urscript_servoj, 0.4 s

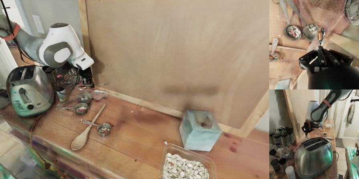R joints 0 1 -8 -139 -4 157 53, 555 -80 98, 29 -5 -96, 81 54 21, 6. Camera 78 -565 528, 75 34 -57, 44 -89 6
servoj([-0.0042, 0.0195, -0.1389, -2.4295, -0.0642, 2.7326, 0.9231])
rq_move(238)

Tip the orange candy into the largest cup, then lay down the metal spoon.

servoj([0.0290, -0.0204, -0.1409, -2.5549, 0.6699, 2.9607, 0.1901])
rq_move(254)
